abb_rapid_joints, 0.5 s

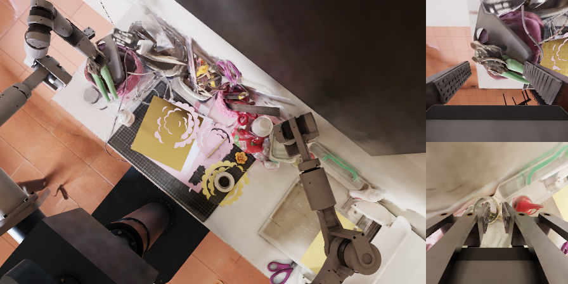R joints -9 74 21 -62 62 94 86, 578 -242 154, 24 -31 -92, -51 -85 15, 21. L joints 39 78 -93 -111 -55 151 -55, 370 447 197, -1 0 -100, 2 -100 0, 81. Camera 341 -69 1247, 6 5 -100, 63 -77 0
T_ROB_R: MoveAbsJ [-9.0,74.0,21.2,-62.0,62.0,94.2,86.4], vmax, fine, tool0;
T_ROB_R: g_MoveTo 21.1;
T_ROB_L: MoveAbsJ [39.3,78.5,-93.1,-111.1,-55.0,150.6,-55.0], vmax, fine, tool0;
T_ROB_L: g_MoveTo 80.6;

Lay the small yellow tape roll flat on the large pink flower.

T_ROB_R: MoveAbsJ [-9.3,74.1,21.1,-62.0,61.8,93.9,86.2], vmax, fine, tool0;
T_ROB_R: g_MoveTo 0.0;
